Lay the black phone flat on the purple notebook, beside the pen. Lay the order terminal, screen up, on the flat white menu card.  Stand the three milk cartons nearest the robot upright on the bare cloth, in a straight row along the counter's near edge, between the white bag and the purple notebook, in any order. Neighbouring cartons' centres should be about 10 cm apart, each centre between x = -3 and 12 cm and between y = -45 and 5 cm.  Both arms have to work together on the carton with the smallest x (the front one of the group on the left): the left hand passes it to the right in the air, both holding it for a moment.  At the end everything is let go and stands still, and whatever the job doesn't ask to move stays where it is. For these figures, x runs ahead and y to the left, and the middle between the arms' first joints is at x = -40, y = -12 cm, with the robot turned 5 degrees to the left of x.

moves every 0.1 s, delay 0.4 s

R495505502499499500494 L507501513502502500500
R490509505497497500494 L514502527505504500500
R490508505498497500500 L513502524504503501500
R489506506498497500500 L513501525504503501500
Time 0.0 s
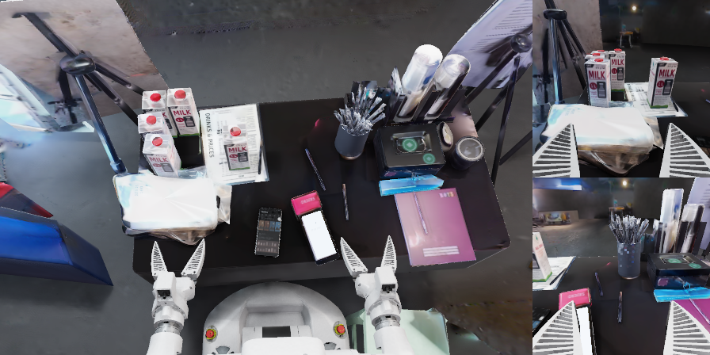C566 R557787334498536593600499502119e547735174 L432788329496534594600503503119e437735170

R486510506497496500500 L515502530505504500500
R485510507497495500500 L516502533505504500500
R485510508497495499500 L517501534506504500500
R484511508497496499500 L517501534506505500500
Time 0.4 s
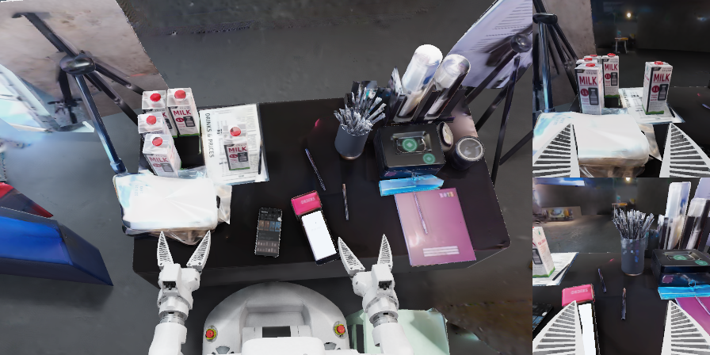C566 R554791335496540592600499505113e549739176 L437789338500529596600503499119e434745176

R484511508497496500500 L517500533506505501500
R486511508497496500500 L517499534506504501500
R485512508497495499500 L517500535506504500500
R484512508497495499500 L517499534506505500500
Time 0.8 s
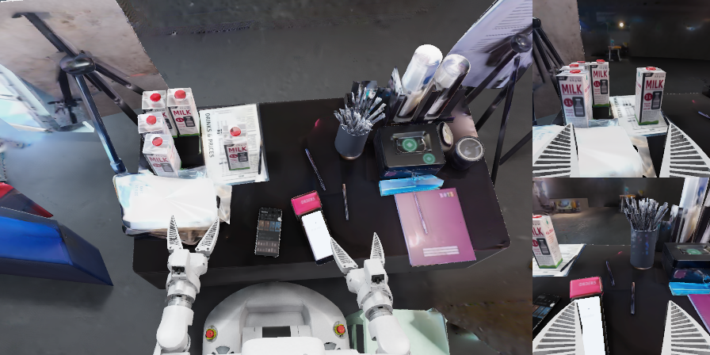C566 R547796337490544589599498512113e552746179 L443791351505523597600503494119e432757186

R484512508497495499500 L517499533506505500500
R484512508496495499500 L518499534506505499500
R485512507496496499500 L517500533506504499500
R485511508497496499500 L517499534507504500500
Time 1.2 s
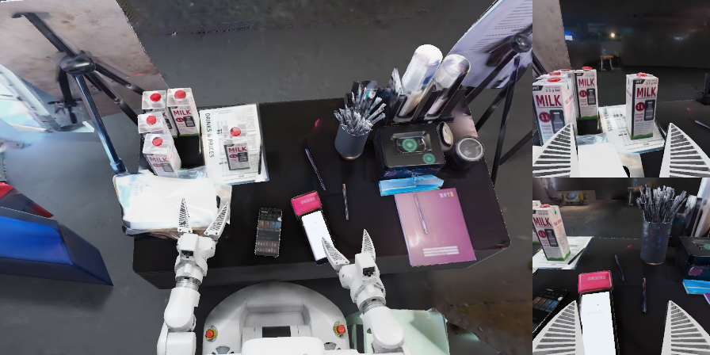C566 R542801340486548587598498517113e555753184 L449792364511516598599505488119e430767198

R486512508497496499500 L517499534506505500500
R487511507497496499500 L515499531505504500500
R491506505498497500500 L510497520504502499500
R492505504499497500500 L509498516504502499500
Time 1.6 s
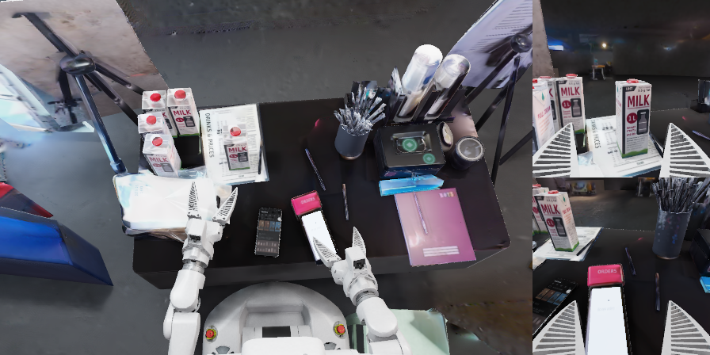C566 R536806342481553583597498523113e558760191 L455794377517508598598505482119e428774211

R492506503499498499500 L509499516503503499500
R492507503498498499500 L508499516503503499500
R495505503 L507498514503502500500
R495504503499498500500 L506498511
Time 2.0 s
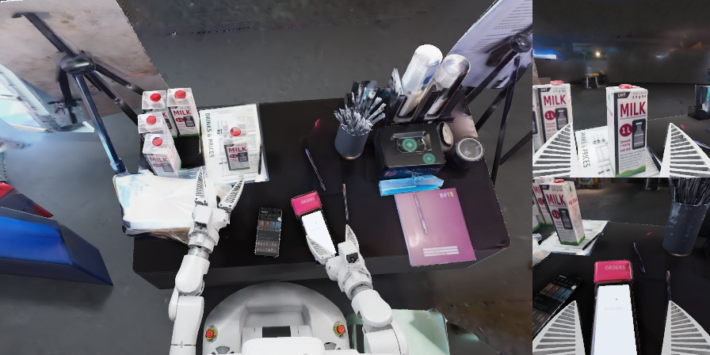C566 R533809344479555581596498527113e559765196 L459794387521503598598506479119e428778221

R496504502 L505498508
R497503501 L504499507501501500500
R497503500 L504499506
R496503500499499500500 L504498506502501500500
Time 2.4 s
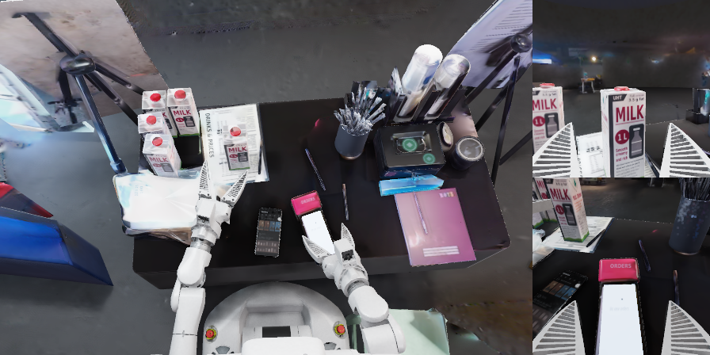C566 R530811345477557579596498529113e560767199 L462795392524500597597506476119e428780227

R496502501e505504506 L504499506
R496502501 L504500505
R497502500 L503498503
R498501500 L501498502
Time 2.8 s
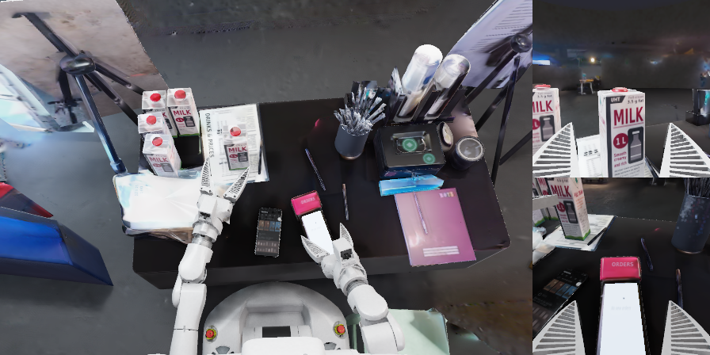C566 R530812345477557578595498530113e560768200 L463795395525499597597506475119e428780230

hold
R498501499
hold
hold
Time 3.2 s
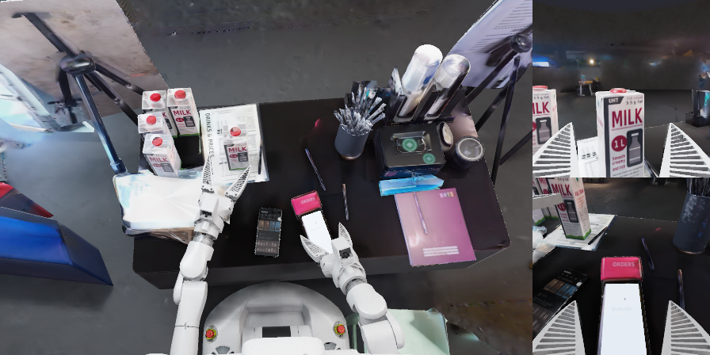C566 R529812346476558578595498530113e561768201 L464795396525498597597507475119e428780232

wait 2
R498510506498499499500 L505500514501501499500
R496520513497498499500 L509500527
R496520516498498499500 L510497531
R497510510 L506496519
R497508508499499500500 L504498515500501500500
R497510508 L504500516
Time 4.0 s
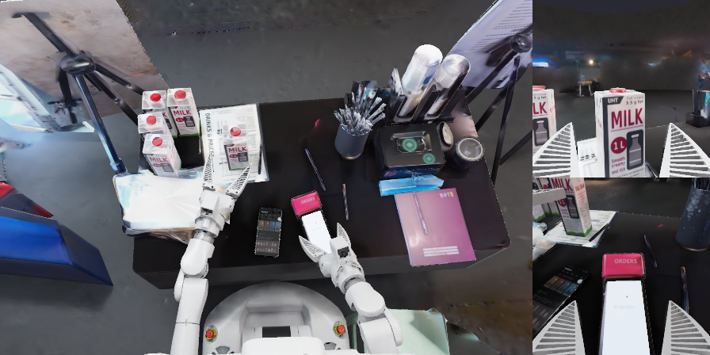C566 R528817347476560576595498532113e562770204 L465796401526497597596506474119e428781236

R497510508499499499500 L505500516
R497507508 L504500514
R499505507499500500500 L503500511
R500505506 L503500509
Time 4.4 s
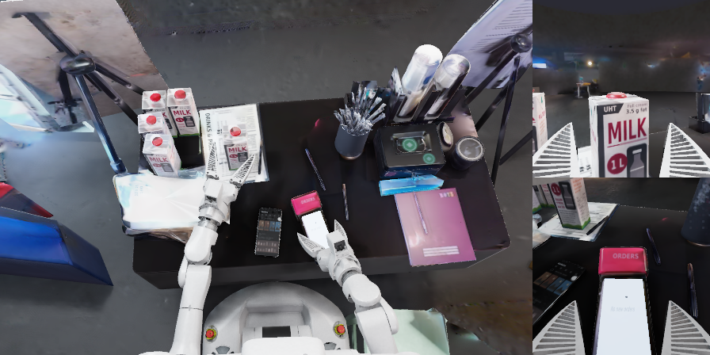C566 R527822351476562575594498533113e562773209 L468794409527497596596506473119e429782244

R500504505 L502501507
R499503504500500499500 L501501506
R499501505 L501501506
R501502505500500500500 L502501506
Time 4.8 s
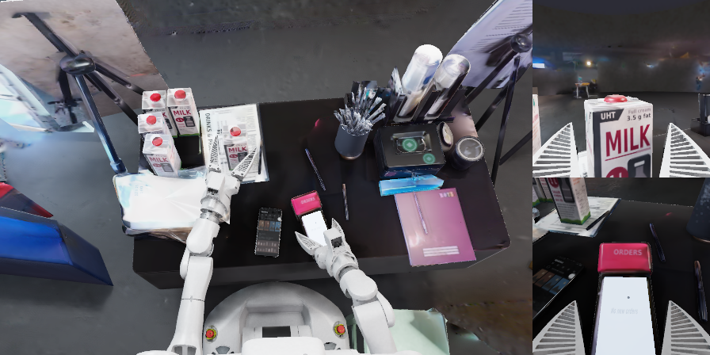C566 R526825353475563574594498534113e562775212 L469794413527497596596506473119e430782249

R501503504 L501501506
R501501503 L500501504
R501499502
R501498502
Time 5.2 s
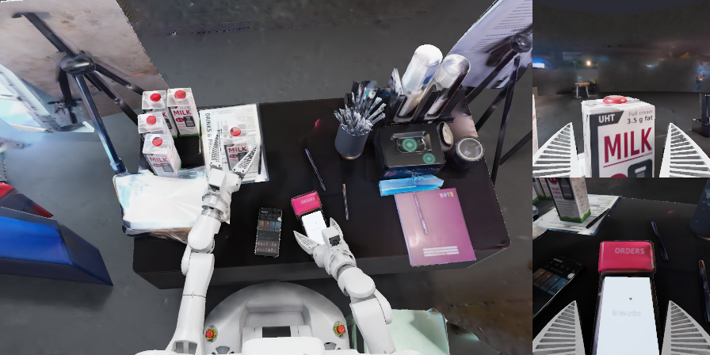C566 R525827354475563573594498534113e561776214 L470794415527497596596506473119e430782252

R501498502
R501498502
R501498502
R501499502
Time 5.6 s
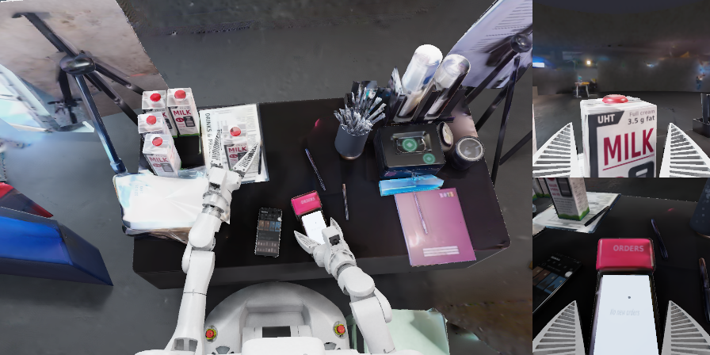C566 R525828354475564573594498534113e561776215 L470795416527497596596506473119e430781253

R501499502
hold
hold
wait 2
R501500500500500499460 L500500500500501500460
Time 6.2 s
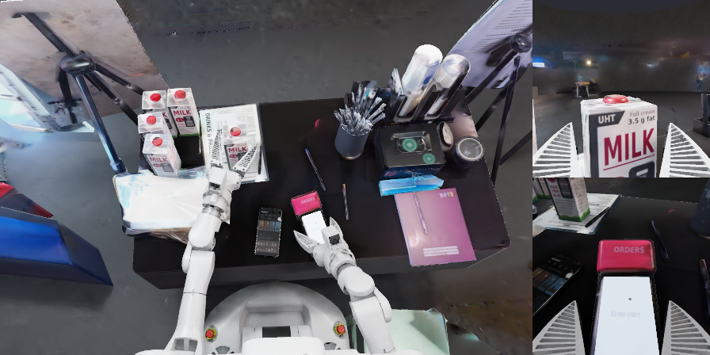C566 R525827354475563573594498534113e561776215 L470795416527497596596506473119e430781253

R501500500500500499460 L500500500500501500460
R500500499499499500460 L500499500500500500460
R499501499499499500460 L499499500500500500460
R499501499500500500460 L499500500500500500460
R499500499500500500460 L499500500500500500460
L500500500500500500460
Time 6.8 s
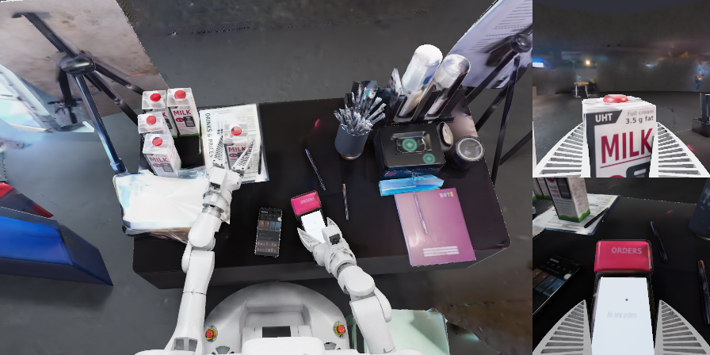C566 R526827355475563573594498534090e561776215 L470795416528497596596506472085e430781253

R498496499 L500492500
R497491499501500501490 L500484500
R495485499503500501490 L500470500
R494480499504500501490 L500458500
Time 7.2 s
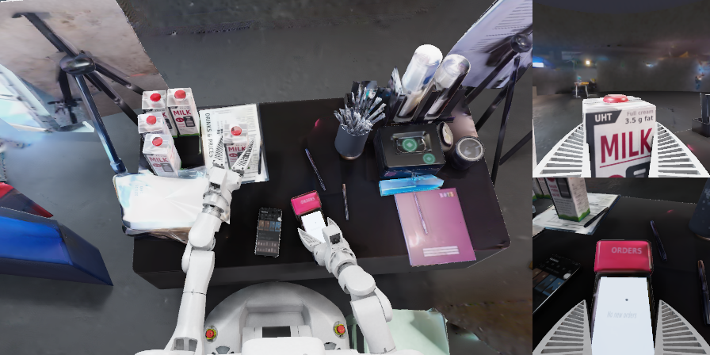C566 R526827355475564573594497534090e561776215 L470795416528497596596506472085e430781253

R493475499504500502490 L499452496
R493472500505500502490 L499451492
R495483500503500501490 L500467495
R498493500 L500484498
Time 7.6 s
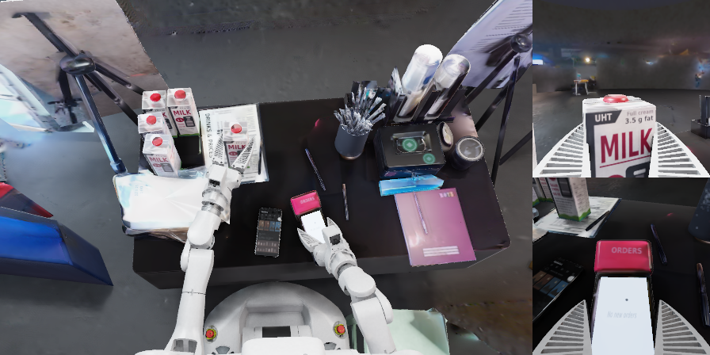C566 R524823354475562574594498534090e561776214 L470787416528499596596506472085e430782252

R500497501 L500494500
R500498501 L500493500
L500492500
R500498501 L500492500
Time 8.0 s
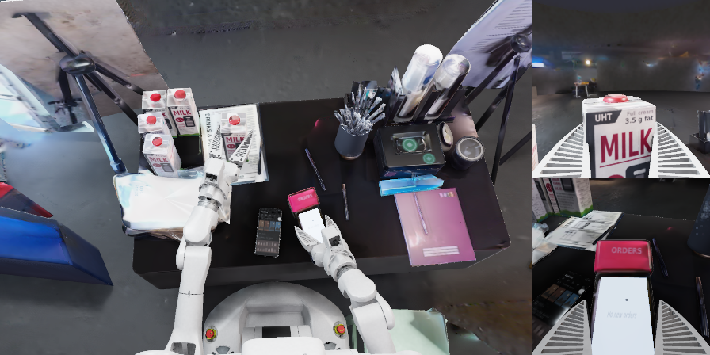C566 R522817353473559576594498534090e561775212 L470777414528499596596506472085e430782251

L500493500
L500495500
L500496500
L500498500
hold
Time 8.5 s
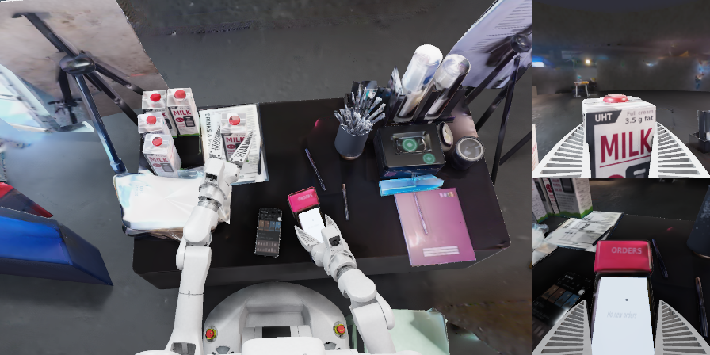C566 R523816353473559577594498534090e561775212 L470776414528498596596506472085e430782250

hold
hold
hold
R491500512500501500490 L495500495
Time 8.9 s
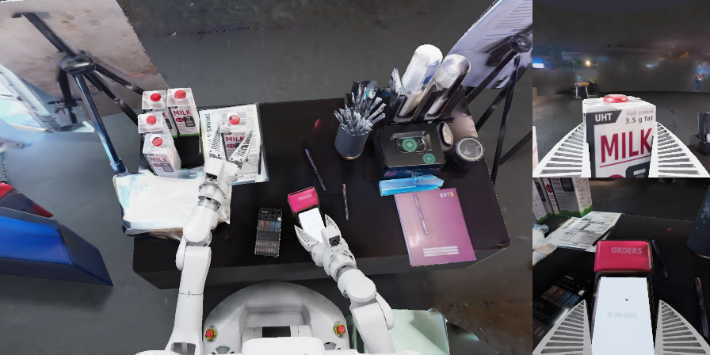C566 R523816354473559577594498534090e560775213 L470775414528498596596506472085e430782250

R482500524500502500490 L490500490500501500490
R487499522 L492501491
R488498523501502500490 L492502490
R483500527 L490501487499502500490
R481499528500502500490 L488502487
R483498530500503500490 L489504487499502501490
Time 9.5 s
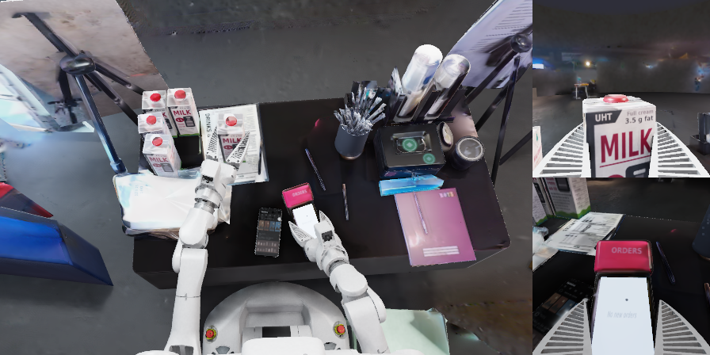C566 R517816359474558577594498533090e556778218 L467775412528497596596506472085e428781248

R479499531 L488506485
R480499529500502500490 L488505486499502500490
R481498529500503500490 L489503485
R479499530 L488502485500502500490
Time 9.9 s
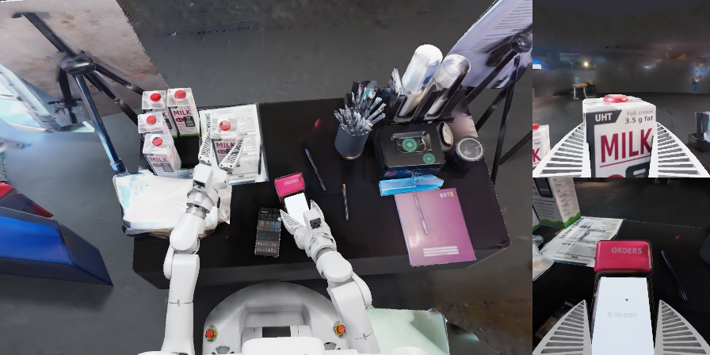C566 R510816369477558578595498530090e549780228 L463774407530497595595506470085e426781243

R480498529500502500490 L489502486
R480497529 L488503486
R478497531500502500490 L488502484500502500490
R479497530 L489502485
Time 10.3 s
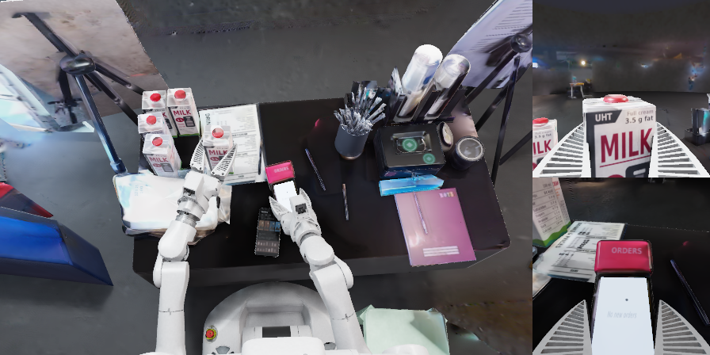C566 R501817380479559578596498527090e541780239 L457775401532497595594506468085e423780237

R478496530500502501490 L489502486499502501490
R477496531500503500490 L488502485
R477495529 L488503486499502500490
R477496529500501501490e489490529 L489505485
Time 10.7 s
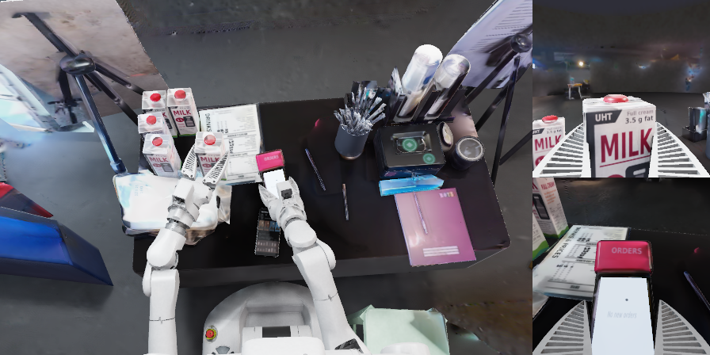C566 R493817391482559579597498524090e532778250 L452775396534497594594506466084e420778232

R478497531500502501490e491489531 L488502485500502500490
R479496530501502500490 L489503486
R479495530501502500490 L488503486
R477496530500502501490 L487503485499502500490
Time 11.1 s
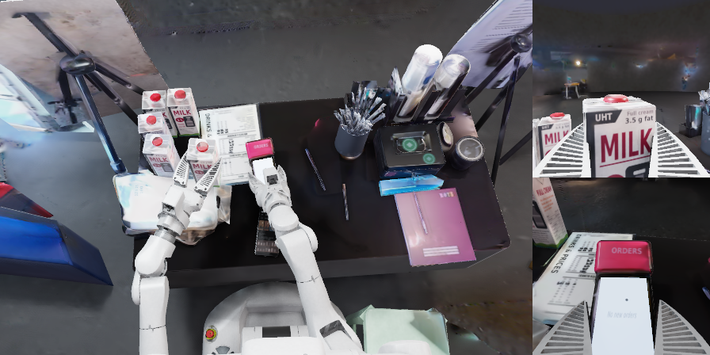C566 R484817402484560579598498521090e525774260 L447775390536498593593506464084e417776227

R479496530e495485533 L489502486
R479498530500502500490e499484535 L489502486500502500490
R483501531500502499490 L489502485
R483501528500502500490 L488504487499502500490
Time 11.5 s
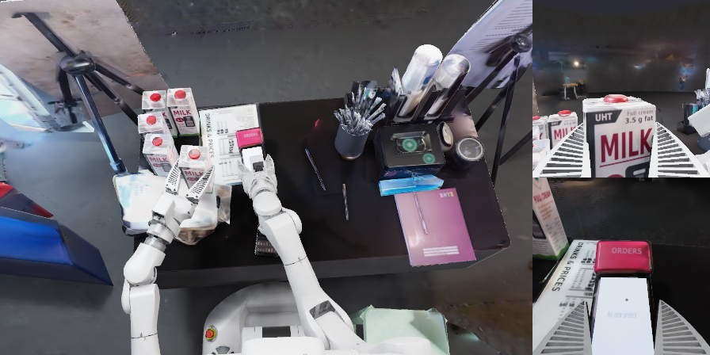C566 R475817413487560579598498518090e520768271 L441775385538497593592506462084e416774222

R488499517 L493506491
R493505510499501500490e505493517 L494504493
R495512507e509495517 L494504493
R501512509499500499490 L494503493
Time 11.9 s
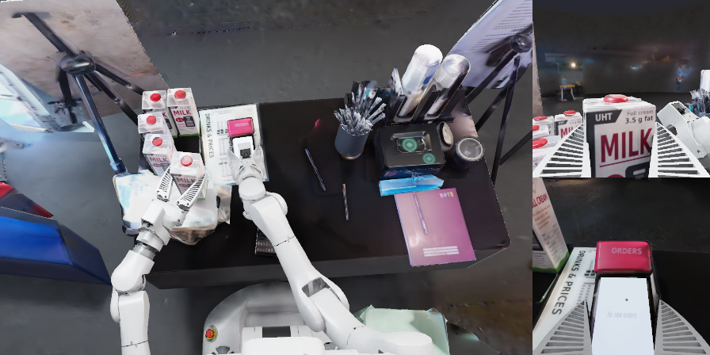C566 R467818423489560579599498516089e518762281 L437774379540497592591507460084e414772218

R502509508498500499490 L496503494
R498507505 L496502495
R497505504e506496510 L497501496
R497505503e508498510 L498502497500501500490
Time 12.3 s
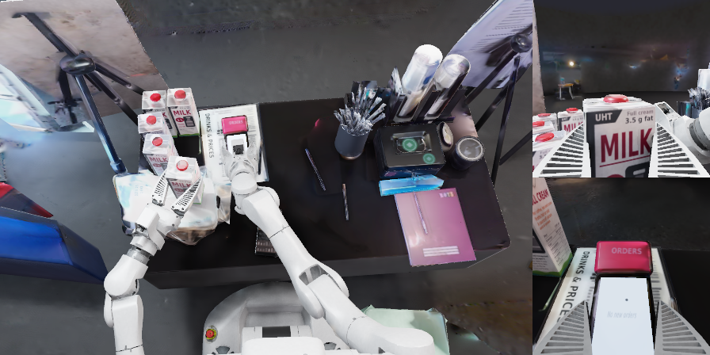C566 R464822426489561578599498515089e518758287 L435775377541497591591506460084e413771215

R504504506 L498501497
R503504506499501500490 L497503497
R499504503 L497503497
R498502503 L497504497
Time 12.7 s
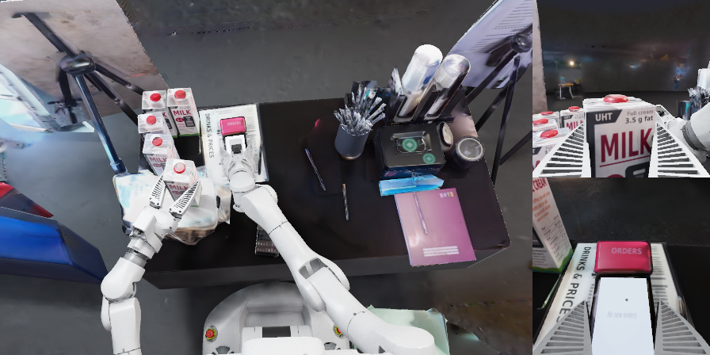C566 R462825426489563577599499516089e518756291 L434774375541497591591507459084e413770214

R499502502e505499507 L498503499
Re506500506 L499503499
R505501502 L499503499
R504502501 L499503500
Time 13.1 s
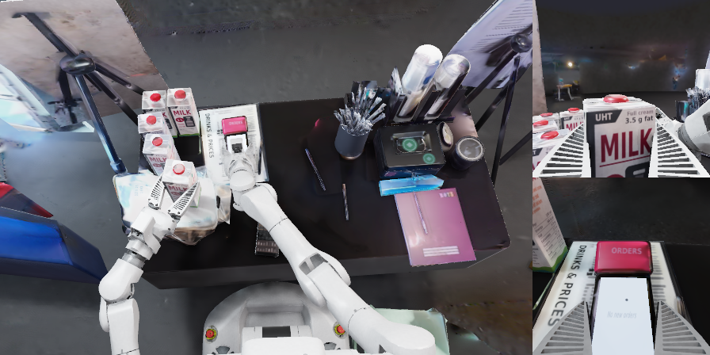C566 R462826428490563577599498515089e519755293 L433774374541497591591507459084e413770214

R502502500 L499503500
R502502500 L500503500
R501502500 L500502500
R501501499
